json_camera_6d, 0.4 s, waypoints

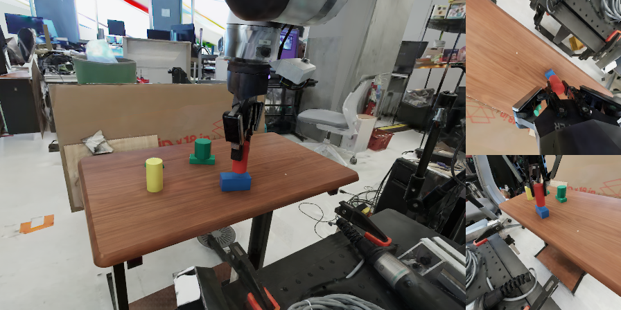R 15 -8 494, -8 91 41, -39 35 -85, 30. Camera 274, 9 -91 -40
{"arm": {"position": [0.015, -0.008, 0.494], "rotation": [0.917, 0.227, -0.327, -0.390, 0.352, -0.851], "gripper": 0.030}}

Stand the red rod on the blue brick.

{"arm": {"position": [0.010, 0.000, 0.498], "rotation": [0.914, 0.235, -0.331, -0.396, 0.341, -0.853], "gripper": 0.000}}
